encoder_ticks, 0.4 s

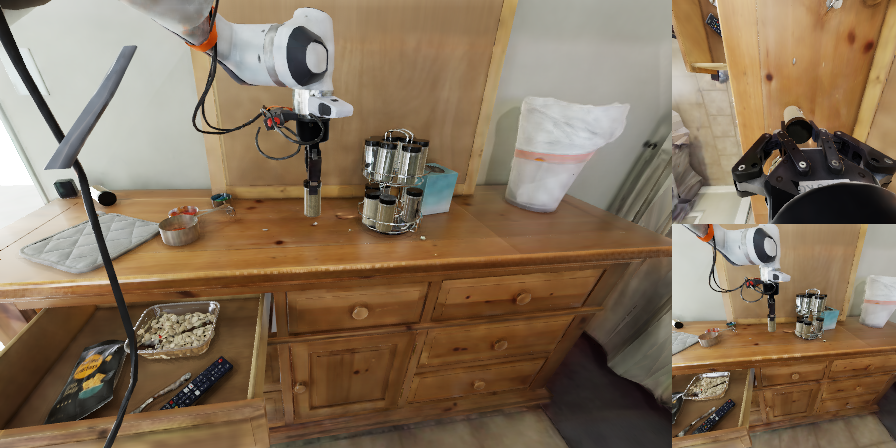R joints -10 48 -12 -61 8 107 56, 730 -229 124, 0 0 -100, 97 24 0, 44. Camera 98 -328 369, 88 5 -48, 8 -100 5
1933,2591,1911,1353,2143,3271,2689,44

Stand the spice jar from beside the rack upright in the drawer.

1991,2445,1906,1107,2128,3371,2719,4
